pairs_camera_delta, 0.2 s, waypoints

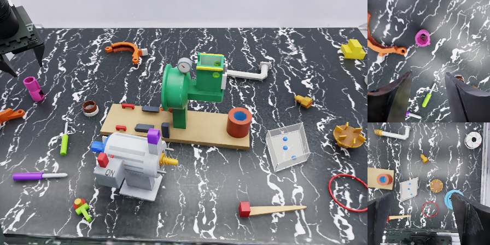R 294 -184 357, 3 -10 99, 100 1 -3, 91. L -347 -129 600, -24 28 93, 82 -45 35, 51. Camera 483, -2 -67 -74

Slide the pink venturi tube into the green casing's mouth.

R: rotation rx=+0.3 ry=+0.0 rz=+0.1 | L: position x=-13 y=+6 z=+20 rotation rx=-0.1 ry=-3.5 rz=-1.9 grip=-1
